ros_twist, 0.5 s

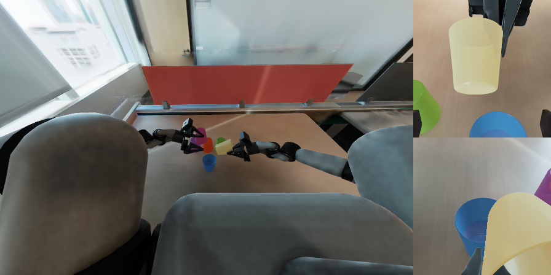R 409 -51 159, 5 93 -37, 100 -4 3, 5. L 436 85 207, -1 -94 -35, -100 1 -1, 83. Base. Camera 64 60 628, 69 0 -72, 0 -100 0

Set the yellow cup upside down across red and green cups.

right_twist: {linear: {x: -0.027, y: 0.036, z: 0.021}, angular: {x: 0.46, y: -0.01, z: -0.01}}
right_gripper: {position: 0.000}
left_twist: {linear: {x: -0.025, y: 0.009, z: -0.037}, angular: {x: -0.46, y: 0.01, z: 0.00}}
left_gripper: {position: 0.084}
cmd_vel: {linear: {x: 0.000, y: 0.000}, angular: {z: 0.000}}
